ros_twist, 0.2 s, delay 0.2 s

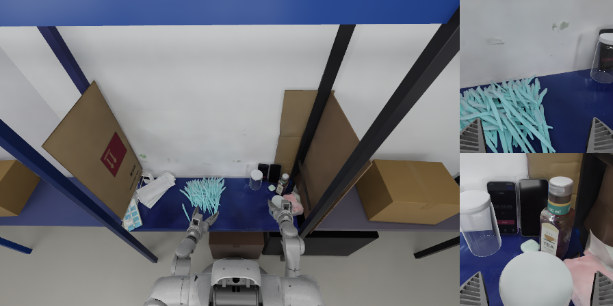R 517 -276 157, 80 -7 -59, -9 -100 0, 119. L 456 163 159, 86 -22 -47, -25 -97 0, 119. Camera -74 7 1358, 63 2 -77, 2 -100 -1

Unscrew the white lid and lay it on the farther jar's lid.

right_twist: {linear: {x: 0.005, y: -0.002, z: 0.003}, angular: {x: 0.00, y: -0.02, z: -0.02}}
right_gripper: {position: 0.100}
left_twist: {linear: {x: 0.000, y: 0.000, z: 0.000}, angular: {x: 0.00, y: 0.00, z: 0.00}}
left_gripper: {position: 0.119}
